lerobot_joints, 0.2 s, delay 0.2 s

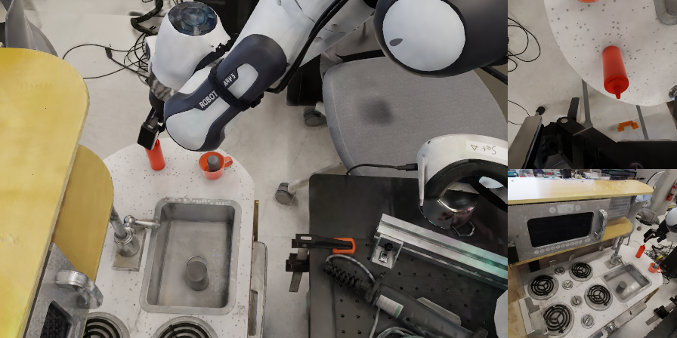R joints -34 52 5 -96 -6 168 -6, 654 -347 155, 29 -10 -95, 33 95 0, 88. Camera 414 239 946, 5 -54 -84, -100 -9 0
{"j1.pos": -34.1, "j2.pos": 52.5, "j3.pos": 5.5, "j4.pos": -96.2, "j5.pos": -6.2, "j6.pos": 167.9, "j7.pos": -6.3, "grip.pos": 100}

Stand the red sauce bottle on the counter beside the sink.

{"done": true}
